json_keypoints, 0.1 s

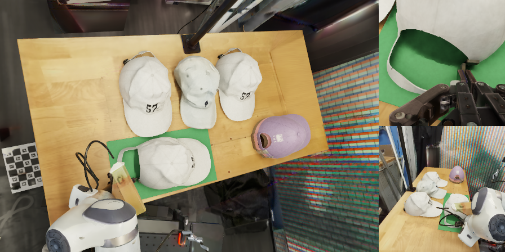R 333 141 26, 37 -49 -79, -80 -60 0, 2. Camera 383 292 886, 19 -35 -92, 15 -91 38
{"arm": {"points": [288.6, 199.5, 120.3, 341.6, 147.2, 25.6, 323.8, 133.9, 25.5]}}

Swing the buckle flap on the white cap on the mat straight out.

{"arm": {"points": [283.0, 183.7, 122.6, 340.7, 143.5, 24.8, 327.4, 128.5, 25.2]}}
